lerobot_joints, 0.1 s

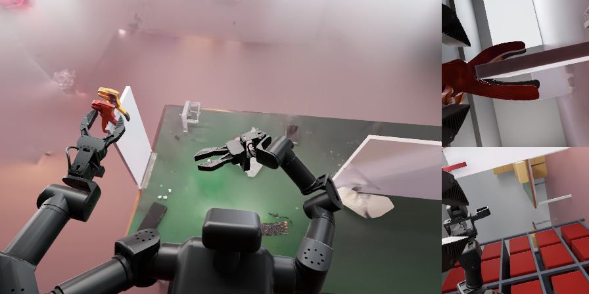R joints -64 -29 48 -96 110 -41 -55, 359 125 401, -41 91 -1, -89 -40 24, 44. L joints -51 147 -45 -138 -69 14 -5, 440 449 536, 100 -4 0, 4 97 22, 80. Camera -127 22 1222, 57 3 -82, 9 -100 3
{"right_j1.pos": -64.3, "right_j2.pos": -28.6, "right_j3.pos": 47.8, "right_j4.pos": -96.2, "right_j5.pos": 109.8, "right_j6.pos": -41.0, "right_j7.pos": -55.3, "right_grip.pos": 41, "left_j1.pos": -50.6, "left_j2.pos": 146.7, "left_j3.pos": -45.2, "left_j4.pos": -138.5, "left_j5.pos": -68.8, "left_j6.pos": 14.3, "left_j7.pos": -5.3, "left_grip.pos": 74}

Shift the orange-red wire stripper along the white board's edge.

{"right_j1.pos": -64.3, "right_j2.pos": -28.6, "right_j3.pos": 47.8, "right_j4.pos": -96.2, "right_j5.pos": 109.8, "right_j6.pos": -41.0, "right_j7.pos": -55.3, "right_grip.pos": 42, "left_j1.pos": -51.9, "left_j2.pos": 148.1, "left_j3.pos": -46.3, "left_j4.pos": -139.4, "left_j5.pos": -68.9, "left_j6.pos": 14.3, "left_j7.pos": -4.5, "left_grip.pos": 75}
